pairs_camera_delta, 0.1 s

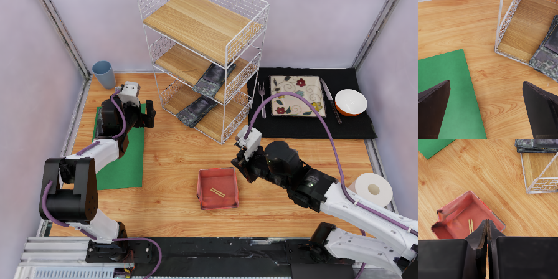R 73 63 845, -70 -28 66, 63 -67 38, 0. L -237 -105 1034, 22 -61 76, 97 18 -13, 86. Camera 971, -2 -51 -86

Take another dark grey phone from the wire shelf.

L: position x=+61 y=-39 z=-75 rotation rx=+8.6 ry=+3.6 rz=+3.4 grip=+1
